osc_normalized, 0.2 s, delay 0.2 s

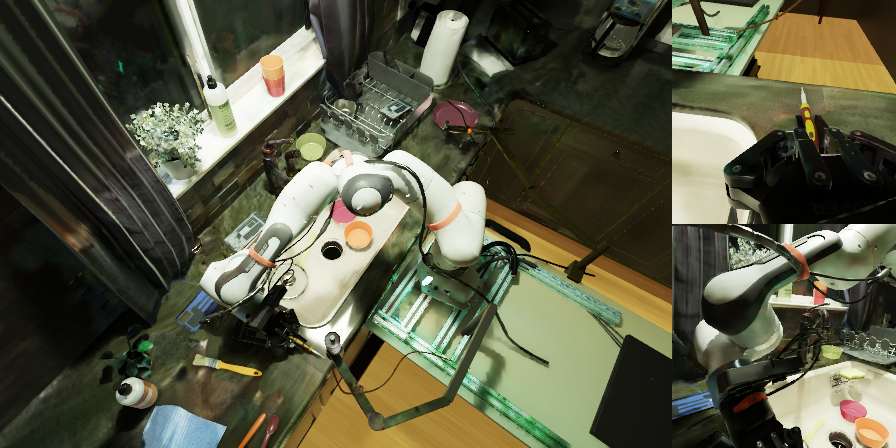R 488 -200 26, -14 84 -52, 98 18 3, 19. Camera 652 64 1182, -41 -32 -85, -62 79 0

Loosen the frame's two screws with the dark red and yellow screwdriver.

[0.003, -0.004, 0.000, -0.006, -0.005, 0.000, 1.00]
